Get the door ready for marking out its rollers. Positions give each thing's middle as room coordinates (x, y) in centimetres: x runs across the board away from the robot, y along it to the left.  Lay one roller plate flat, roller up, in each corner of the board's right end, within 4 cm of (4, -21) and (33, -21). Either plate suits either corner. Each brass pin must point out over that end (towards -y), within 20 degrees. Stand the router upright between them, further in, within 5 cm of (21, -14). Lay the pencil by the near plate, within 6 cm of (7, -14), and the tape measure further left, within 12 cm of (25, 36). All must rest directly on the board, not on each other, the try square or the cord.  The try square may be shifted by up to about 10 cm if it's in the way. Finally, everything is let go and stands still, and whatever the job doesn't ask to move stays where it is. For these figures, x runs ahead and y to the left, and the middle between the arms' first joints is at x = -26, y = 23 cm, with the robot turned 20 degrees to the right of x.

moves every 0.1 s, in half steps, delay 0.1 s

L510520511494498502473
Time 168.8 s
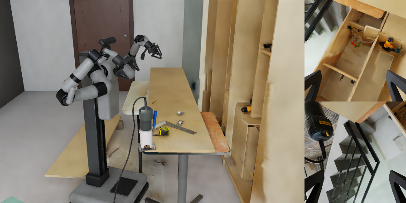C520 R469605636574564478557460572089e373634626 L511602751574561470501543590089e441635818

L521536522491494505473
L538574541483490511484
L548594551477488513500e449568482
L554610561474486516500e447572477
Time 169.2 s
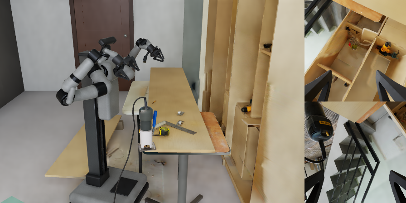C520 R469605636574564478557460572089e373634626 L518615758571563468493552585061e435642817

L554602559473486512500
L554600559473486512500
L554610559473486514500
L555604563475486513500e489546476
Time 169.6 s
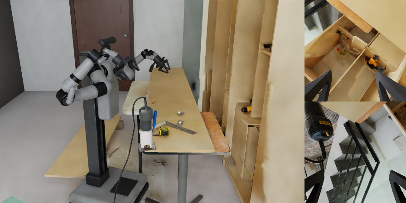C520 R469605636574564478557460572089e373634626 L528636768568563463480565573061e428652813

L554606561475486513500e502546476
L558594549475484513500
L557588534475482513500
L561590493478480523500e533518492
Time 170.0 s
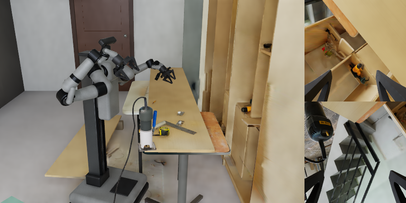C520 R469605636574564478557460572089e373634626 L539659778564565458464573558061e429658810

L564584460483478530500e550512497
L566572431488478530500
L566570425490478531500
L557564422495480534500
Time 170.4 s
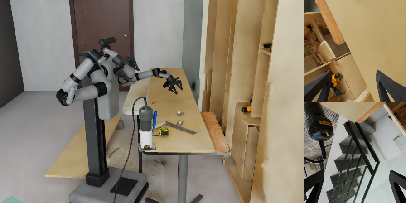C520 R469605636574564478557460572089e373634626 L551679767554574460438567540061e439658810

L552552428498482535500
L540526430507488536500
L531510438514492539500
L523492445518494538500
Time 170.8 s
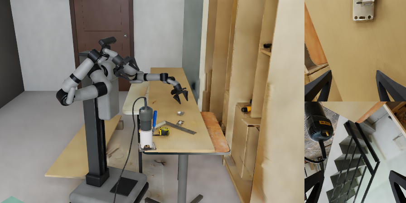C520 R469605636574564478557460572089e373634626 L555690751532588465417544535061e458651810

L518486449520496537500
L502490448520498537500
L491496440518500538500
L479502442514502531500e559474453
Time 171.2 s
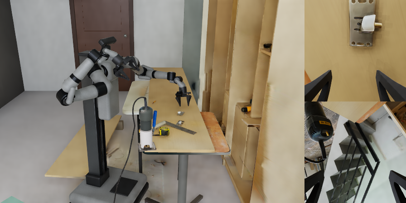C520 R469605636574564478557460572089e373634626 L553693740503598479408511538061e475641804

L477506453509502524500e543470465
L493496481506500511500
L505492496
L507494502
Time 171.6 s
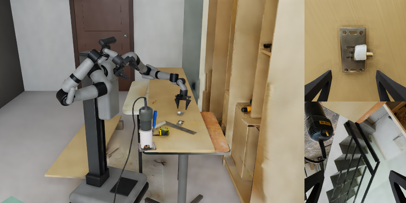C520 R469605636574564478557460572089e373634626 L549694734492598483408499540061e481639799

L503500503
L501500504
L501500504
hold
L501504502500498500500
L500508500500496500500
L500514500
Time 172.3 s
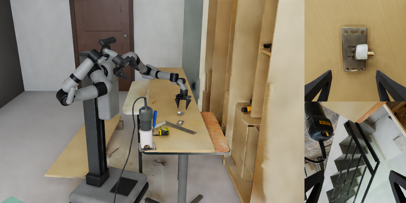C520 R469605636574564478557460572089e373634626 L549694734492598483408499539061e482638799

L499516498501496497500e507476502
L499518498e508472504
L503510503
L515502507
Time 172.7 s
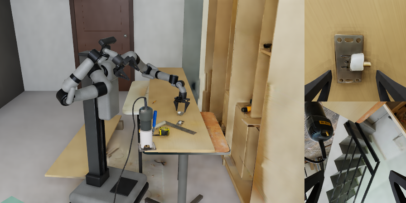C520 R469605636574564478557460572089e373634626 L548698733491598484407498537061e482636799

L507508502
L504514501e504490499
L504512501e506486498
L503510497
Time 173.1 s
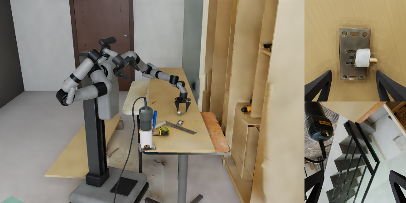C520 R469605636574564478557460572089e373634626 L548701734492598484407498537061e483635798

L509508501
L504512499
L499516496
L500500500500500500500
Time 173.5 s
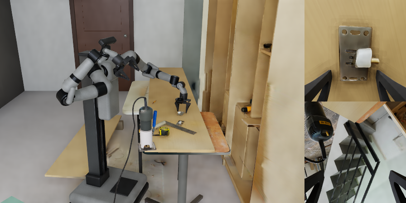C520 R469605636574564478557460572089e373634626 L549701734493598484407499536061e483635798

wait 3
L500502500500500500460
L500502500500500500460
L498502501500500500460
L498502501500500500464
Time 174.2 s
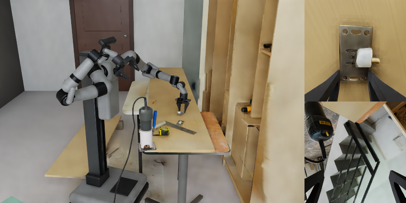C520 R469605636574564478557460572089e373634626 L550701734493598484407499536037e483635798

L500502500500500500464
L499500498500500500464
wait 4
L499484498
L497468497500502500490
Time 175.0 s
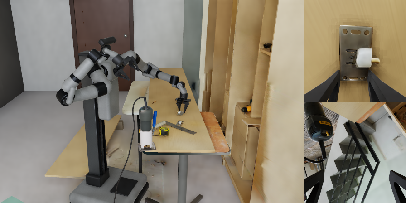C520 R469605636574564478557460572089e373634626 L550701734493599484407499536037e483634798

L480452475500506500490
L471442455499508498490
L444460427499514498490
L424482413499518498490e512490485
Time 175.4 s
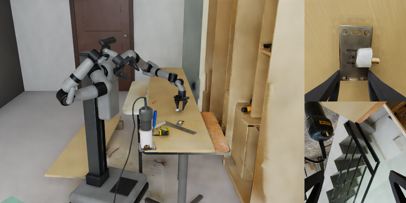C520 R469605636574564478557460572089e373634626 L543693727492599485408499540037e484632798

L420502414497518499490e510500481
L437506425497514497490
L473512455496508495490
L488520473497506497490
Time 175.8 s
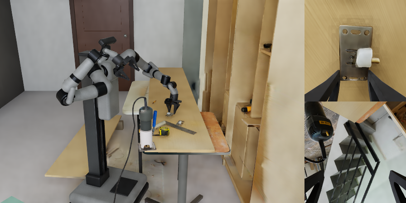C520 R469605636574564478557460572089e373634626 L528696713489598485413497550037e485633795

L501522491
L502522499
L503512497e501496497
L505506496e504490499
